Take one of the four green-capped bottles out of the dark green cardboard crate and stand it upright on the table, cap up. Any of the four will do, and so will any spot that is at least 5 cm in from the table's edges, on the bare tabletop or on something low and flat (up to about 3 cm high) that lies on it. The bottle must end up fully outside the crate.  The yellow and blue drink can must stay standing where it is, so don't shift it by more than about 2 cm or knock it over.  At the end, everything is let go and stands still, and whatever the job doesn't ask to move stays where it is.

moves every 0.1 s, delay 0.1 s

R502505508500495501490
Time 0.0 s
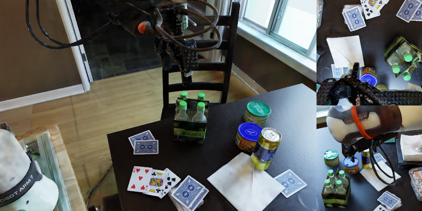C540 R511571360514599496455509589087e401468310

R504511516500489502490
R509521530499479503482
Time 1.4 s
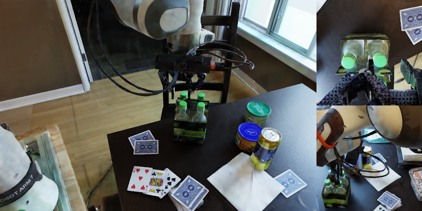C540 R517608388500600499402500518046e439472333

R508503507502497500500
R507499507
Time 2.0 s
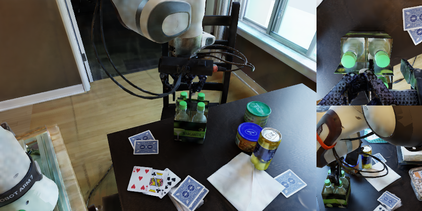C540 R518610389500600499401500516046e441473335

R504500503
R502501501
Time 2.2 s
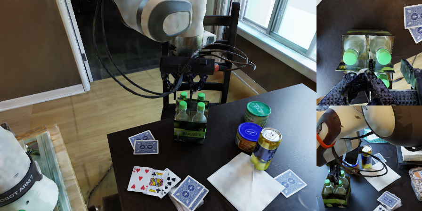C540 R519609390500600500401500515046e441473335

hold
hold
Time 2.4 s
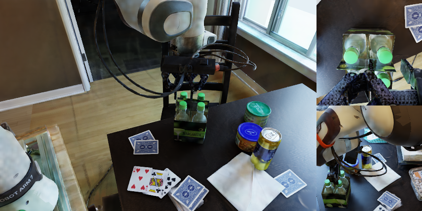C540 R519609390500600500401500515046e442473335

hold
hold
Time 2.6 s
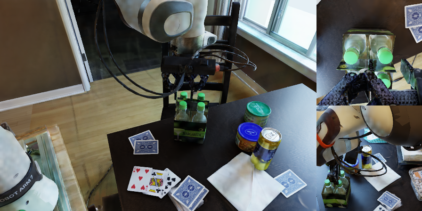C540 R519610390499600500401499515046e442474335

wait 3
R498510499
R497521497
R497527497
R496531497
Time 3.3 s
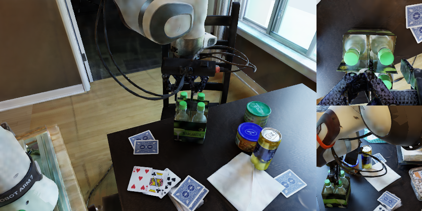C540 R519612390500600500401500515046e443474336

R496525497
R497518498
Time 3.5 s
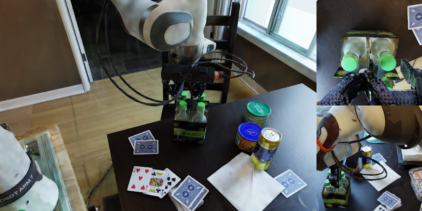C540 R519615390500600500401499515046e445475337

R497509498
R497504498
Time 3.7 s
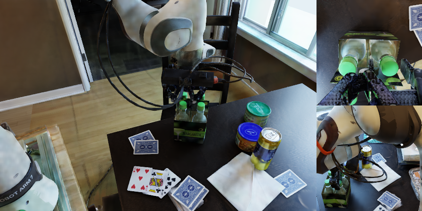C540 R519619390499600500401499515046e447476339

R497501499
R497500499
